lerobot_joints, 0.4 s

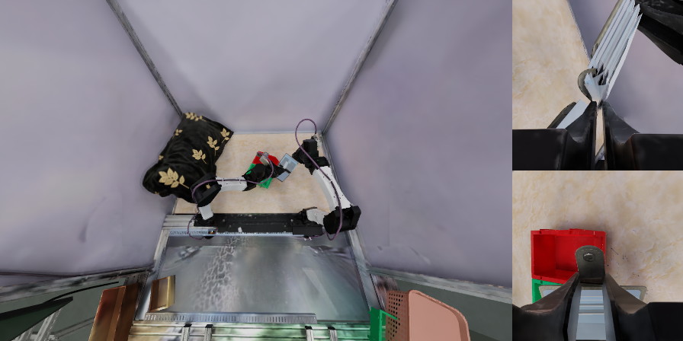R joints 11 68 65 -35 7 44, 343 -237 249, 78 3 -63, -36 -80 -49, 20. L joints -58 104 58 38 -5 -60, 269 -162 201, 59 -80 -15, -33 -40 86, 5. Camera -165 -26 972, 49 3 -87, 0 -100 -4
{"right_j1.pos": 10.8, "right_j2.pos": 67.9, "right_j3.pos": 64.8, "right_j4.pos": -35.2, "right_j5.pos": 7.3, "right_j6.pos": 43.6, "right_grip.pos": 24, "left_j1.pos": -58.4, "left_j2.pos": 103.8, "left_j3.pos": 57.8, "left_j4.pos": 37.9, "left_j5.pos": -4.5, "left_j6.pos": -60.4, "left_grip.pos": 6}

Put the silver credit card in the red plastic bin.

{"right_j1.pos": 8.5, "right_j2.pos": 72.2, "right_j3.pos": 68.2, "right_j4.pos": -38.0, "right_j5.pos": 2.5, "right_j6.pos": 42.1, "right_grip.pos": 19, "left_j1.pos": -58.7, "left_j2.pos": 103.3, "left_j3.pos": 57.1, "left_j4.pos": 37.7, "left_j5.pos": -5.0, "left_j6.pos": -60.1, "left_grip.pos": 0}
